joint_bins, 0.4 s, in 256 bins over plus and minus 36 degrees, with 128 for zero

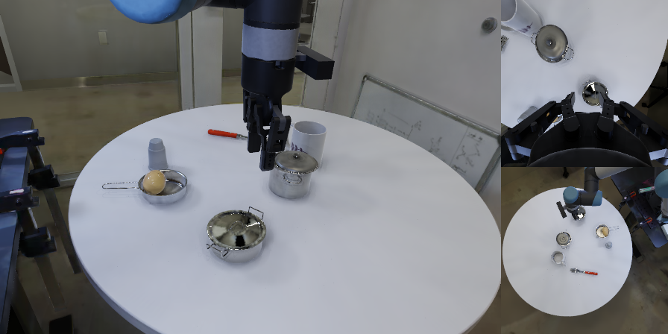R joints -210 -65 108 -133 -90 -26, 560 -163 164, 0 1 -100, -5 -100 -1, 51. Camera 345 -600 428, 35 78 -52, 92 -38 6

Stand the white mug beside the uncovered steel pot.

151 157 82 145 128 151 153
